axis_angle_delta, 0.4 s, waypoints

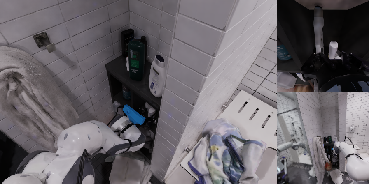R 845 -228 -83, 85 -47 -25, -48 -88 0, 61. Camera 241 -296 824, 63 15 -76, 23 -97 0

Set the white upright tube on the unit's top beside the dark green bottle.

position: -0.1 -0.9 -0.1; rotation: 0.07 0.11 -0.99 1.7; gripper: 1.8
